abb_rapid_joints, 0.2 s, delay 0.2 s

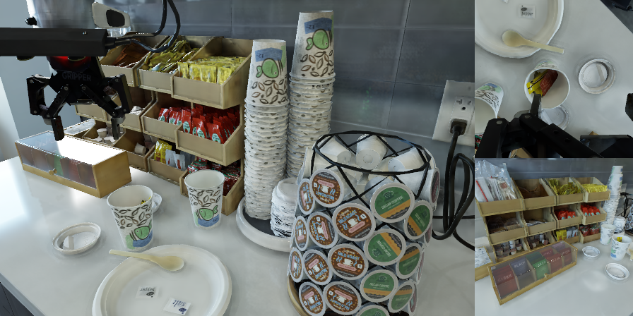R joints 1 -19 -12 -136 -3 117 -33, 433 -87 254, -1 2 -100, -39 92 2, 88. Camera 31 -488 448, 86 30 -41, 32 -95 -1
MoveAbsJ [1.2,-19.4,-12.2,-136.0,-3.0,117.1,-32.8], vmax, fine, tool0;
g_MoveTo 88.2;

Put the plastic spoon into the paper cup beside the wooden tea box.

MoveAbsJ [2.1,-20.3,-4.9,-146.7,-16.6,126.6,-28.8], vmax, fine, tool0;
g_MoveTo 84.3;
